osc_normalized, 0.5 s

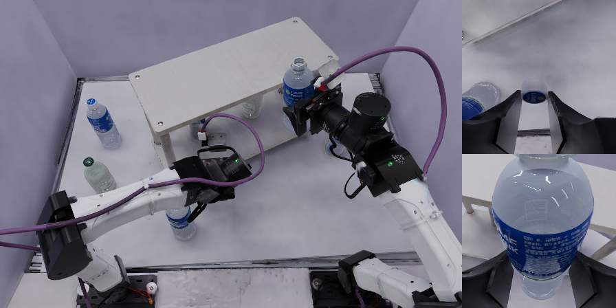R 314 -146 382, 83 55 -13, 56 -81 17, 57. L 215 34 162, 61 -6 -79, 3 -100 9, 29. Camera -169 14 942, 53 -1 -85, -2 -100 0

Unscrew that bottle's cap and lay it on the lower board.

[0.195, -0.145, 0.253, 0.078, 0.024, -0.016, 0.63, 0.128, 0.047, -0.112, 0.055, -0.024, 0.054, 1.00]
